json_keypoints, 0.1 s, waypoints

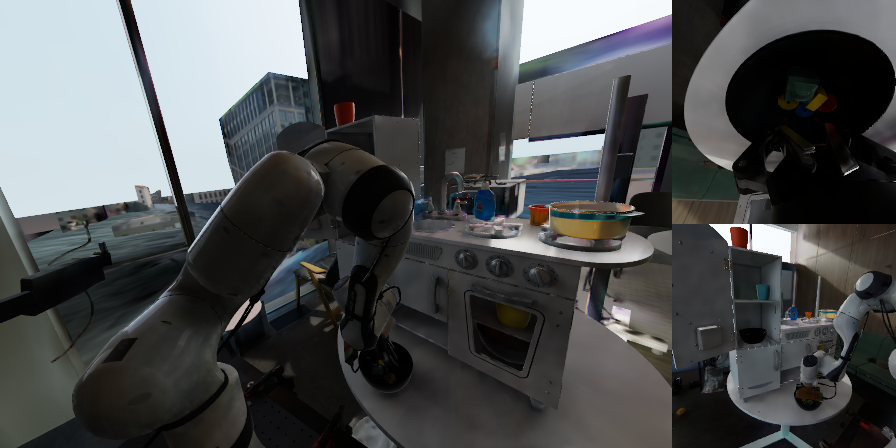R 481 -105 40, 25 -36 -90, 80 60 -2, 48. Camera -75 -370 681, 75 61 -24, 60 -79 -11
{"arm": {"points": [451.5, -61.5, 147.8, 454.0, -125.4, 40.7, 508.5, -84.6, 39.3]}}

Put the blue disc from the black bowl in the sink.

{"arm": {"points": [451.1, -57.5, 129.2, 455.3, -120.0, 21.2, 510.2, -78.5, 21.3]}}
